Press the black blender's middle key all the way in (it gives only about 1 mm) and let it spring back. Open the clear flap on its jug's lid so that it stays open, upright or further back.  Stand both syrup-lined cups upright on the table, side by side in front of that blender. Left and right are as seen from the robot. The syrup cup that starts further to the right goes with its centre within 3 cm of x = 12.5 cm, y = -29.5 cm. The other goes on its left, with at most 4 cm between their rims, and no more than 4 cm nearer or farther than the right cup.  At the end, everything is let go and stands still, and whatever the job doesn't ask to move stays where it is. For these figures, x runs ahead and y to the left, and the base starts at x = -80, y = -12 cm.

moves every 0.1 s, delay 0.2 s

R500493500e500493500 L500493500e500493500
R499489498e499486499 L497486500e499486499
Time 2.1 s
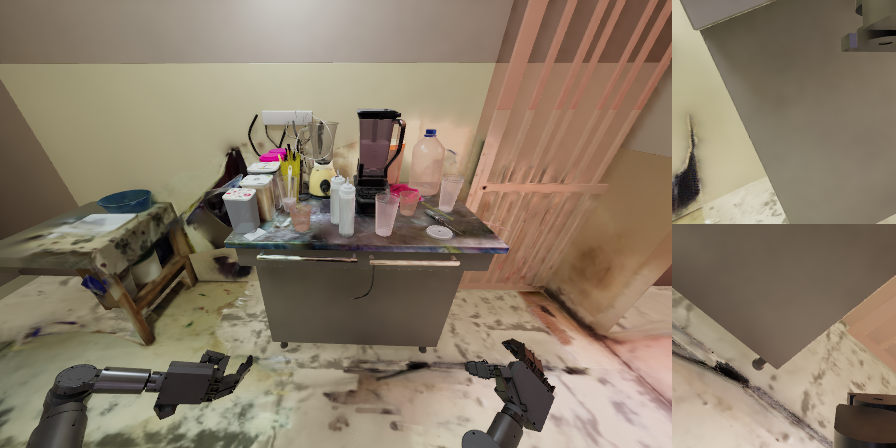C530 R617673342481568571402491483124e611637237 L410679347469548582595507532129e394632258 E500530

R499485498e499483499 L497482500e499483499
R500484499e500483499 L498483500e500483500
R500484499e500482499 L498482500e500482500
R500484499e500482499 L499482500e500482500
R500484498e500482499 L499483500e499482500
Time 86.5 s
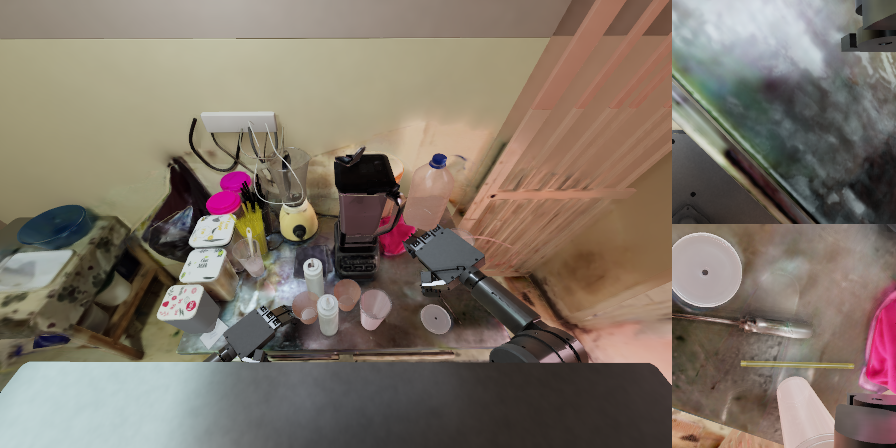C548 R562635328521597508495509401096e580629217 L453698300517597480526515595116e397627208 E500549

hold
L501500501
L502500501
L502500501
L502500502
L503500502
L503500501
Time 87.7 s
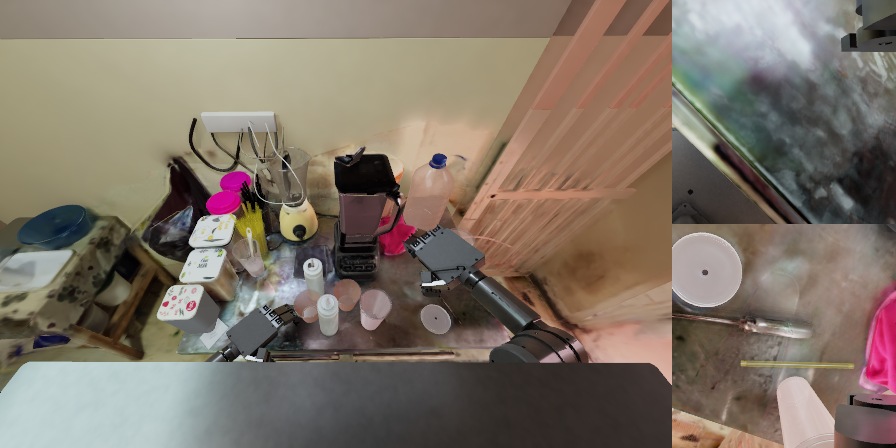C548 R562635328521597508495509401096e580629217 L455698301517596480526515595116e398627209 E500549

hold
hold
L501500500
L503500500
L502500501
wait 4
L495499496
L490498493
L485491490
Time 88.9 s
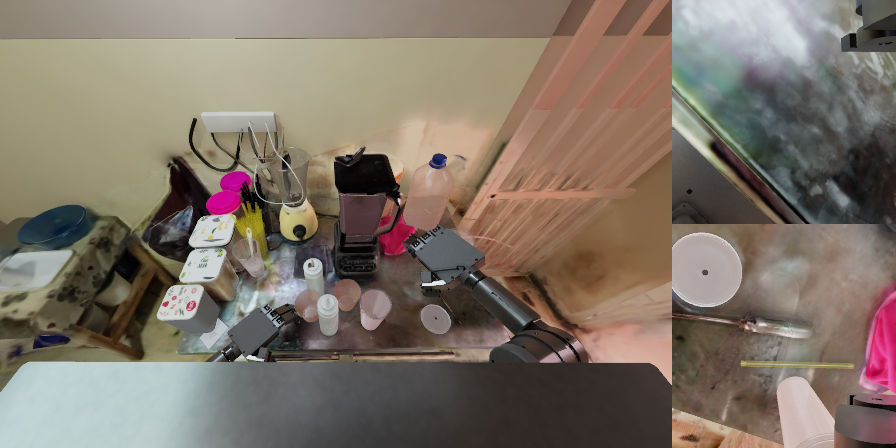C548 R562635328521597508495509401096e580629217 L455698300517597480526515595116e397626208 E500549

L482483488
L485469489
L489457492
L489455494501500500506
L489459492501500500506
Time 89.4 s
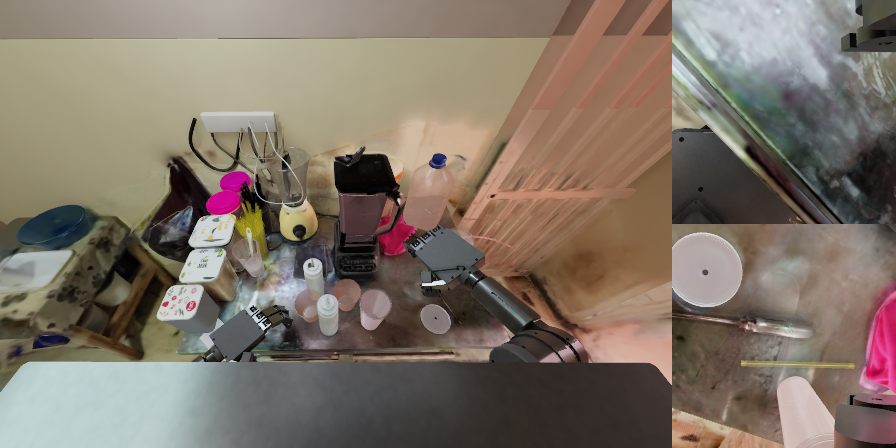C548 R562635328521597508495509401096e580629217 L448684296518596480526515595116e388622201 E500549

L493471494
L496483496
L498492499
hold
hold
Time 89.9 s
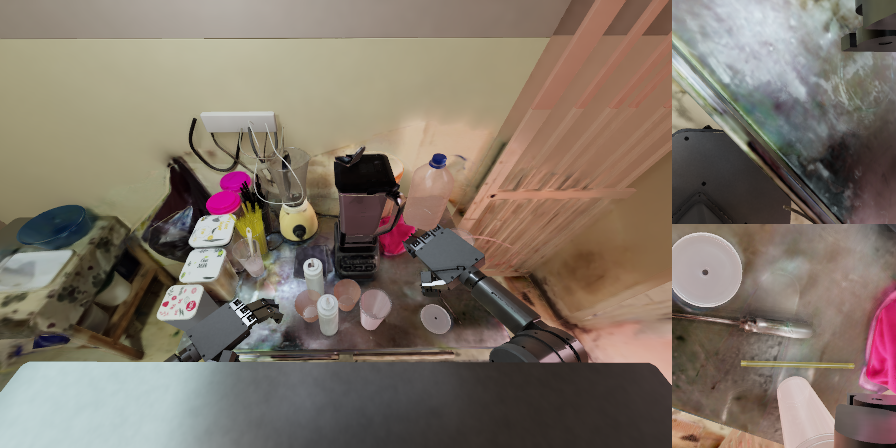C548 R562635328521597508495509401096e580629217 L445670293518596481526514595120e379616195 E500549

hold
hold
hold
hold
hold
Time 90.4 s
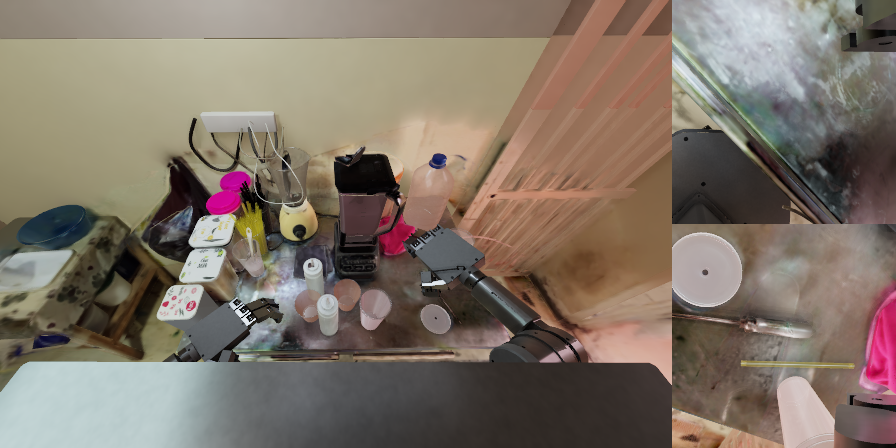C548 R562635328521597508495509401096e580629217 L445671293518596481526514595120e379616195 E500549

hold
hold
hold
hold
hold
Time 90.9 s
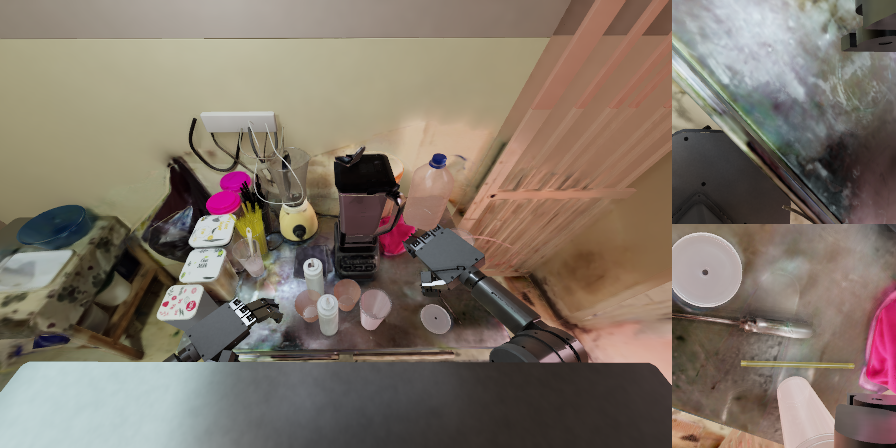C548 R562635328521597508495509401096e580629217 L445671293518596481526514595120e379616195 E500549

hold
hold
hold
hold
hold
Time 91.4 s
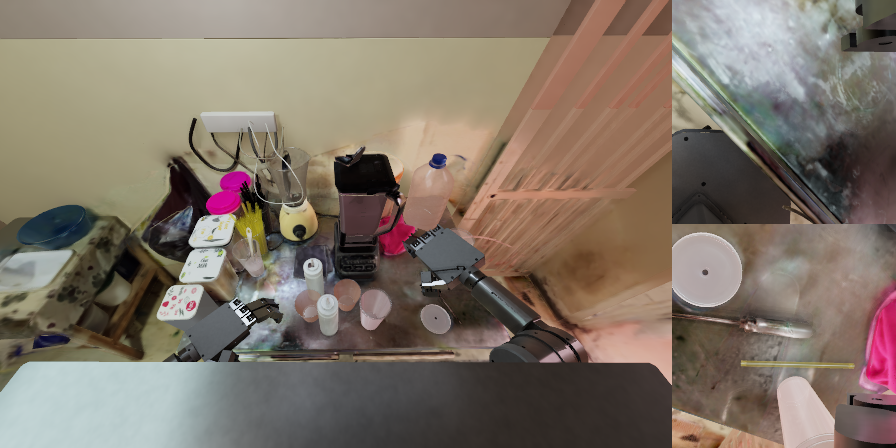C548 R562635328521597508495509401096e580629217 L445671293518596481526514595120e379616195 E500549

done
